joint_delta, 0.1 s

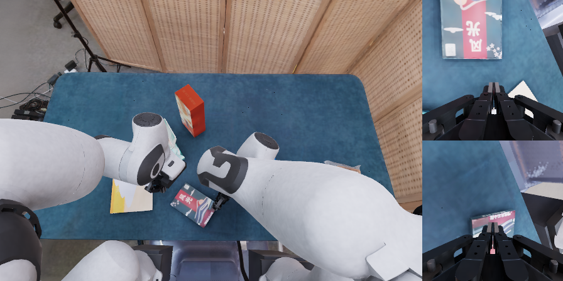R joints 81 7 -46 -158 57 137 60, 225 -11 62, -40 34 -85, -73 44 52, 1. L joints 51 5 -61 -160 3 142 61, 276 183 56, -35 3 -94, -81 49 32, 1. Camera 137 11 862, 38 1 -93, 4 -100 1

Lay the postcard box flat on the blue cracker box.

R480514505485540448447499 L469512497517532503444499
